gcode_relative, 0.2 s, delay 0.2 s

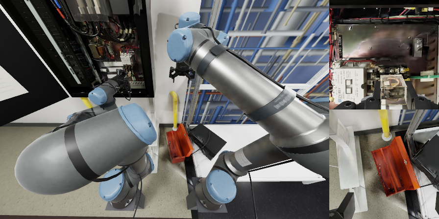R 471 -95 1108, 37 -5 -93, -14 -99 0, 87. L 569 286 1118, 99 -16 0, 0 0 -100, 28. Camera -107 3 1362, 76 1 -64, 1 -100 0

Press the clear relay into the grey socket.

T1 G91 G1 X0.0 Y0.0 Z0.0 A0.0 B0.0 C0.0 S87.5
T2 G91 G1 X14.8 Y36.1 Z25.3 A0.0 B0.0 C1.9 S15.0
